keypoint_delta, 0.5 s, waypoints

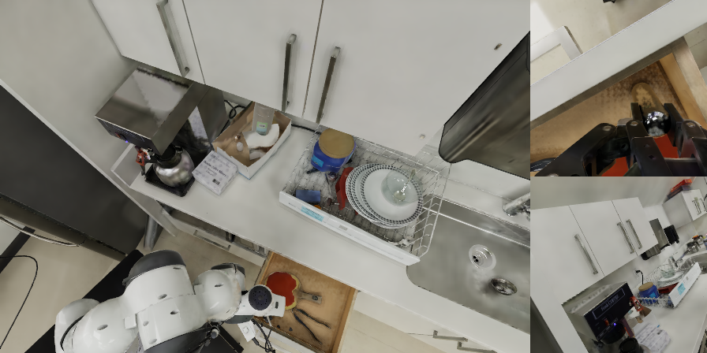R -33 1267 47, -3 100 -4, -57 1 82, 26. Camera 1185, -1 89 45, 100 1 0

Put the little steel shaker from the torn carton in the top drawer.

R512505508486501524515500481
